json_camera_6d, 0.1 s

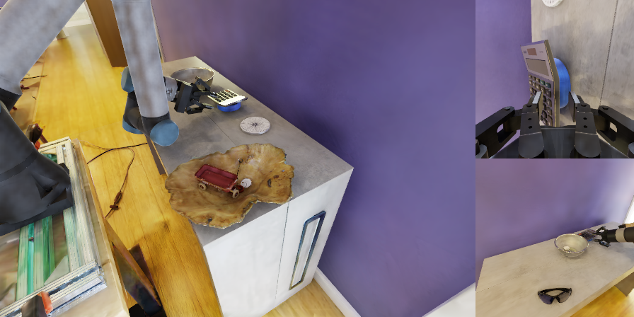R -101 -217 866, 75 6 66, -39 85 36, 33. Camera 443, -5 -76 -65
{"arm": {"position": [-0.101, -0.217, 0.866], "rotation": [0.542, 0.525, -0.656, -0.386, 0.849, 0.361], "gripper": 0.033}}

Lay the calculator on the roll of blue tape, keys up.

{"arm": {"position": [-0.139, -0.234, 0.820], "rotation": [0.541, 0.526, -0.657, -0.385, 0.849, 0.363], "gripper": 0.033}}
